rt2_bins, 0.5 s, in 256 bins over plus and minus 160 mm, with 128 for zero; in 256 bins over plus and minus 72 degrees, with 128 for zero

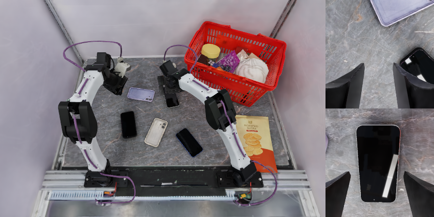R 463 3 50, 48 14 -86, 21 -98 -4, 82. L 425 279 128, 38 -22 -90, -59 -80 -6, 42. Camera -155 11 968, 49 3 -87, 1 -100 -3

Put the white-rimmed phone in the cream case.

0 124 126 103 125 133 128 0 128 128 128 128 128 128 125
